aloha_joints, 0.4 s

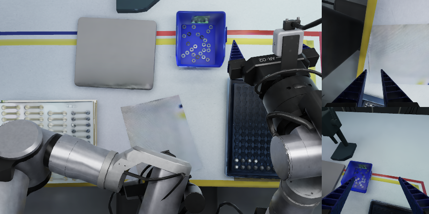R joints -11 -8 -6 -137 -14 87 -92, 440 -218 226, 79 12 -60, 15 -99 -1, 103. L joints -58 19 -81 -115 53 90 -123, 124 -33 50, -10 0 -99, 96 25 -10, 34. Camera 288 -23 848, 2 2 -100, 0 -100 -2
[-1.015, 0.330, -1.420, -2.011, 0.918, 1.570, -2.140, 0.33, -0.192, -0.140, -0.102, -2.395, -0.249, 1.518, -1.600, 1.00]

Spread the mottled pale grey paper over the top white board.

[-1.000, 0.319, -1.478, -1.987, 0.876, 1.529, -2.156, 0.33, -0.192, -0.140, -0.102, -2.395, -0.249, 1.518, -1.600, 1.00]
